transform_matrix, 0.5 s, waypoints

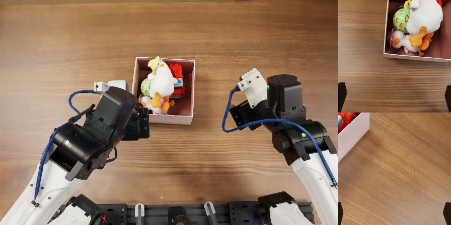R 293 -191 199, 63 13 -76, 46 -86 24, 94. L 238 128 233, 52 -12 -85, -4 -99 12, 94. Camera 32 26 896, 31 -1 -95, -2 -100 0
right matrix: 0.623 0.462 0.632 0.293 0.501 -0.855 0.131 -0.191 0.601 0.236 -0.764 0.199; gripper: 0.094
left matrix: 0.854 -0.037 0.519 0.238 0.032 -0.992 -0.124 0.128 0.519 0.122 -0.846 0.233; gripper: 0.094

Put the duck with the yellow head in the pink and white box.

done
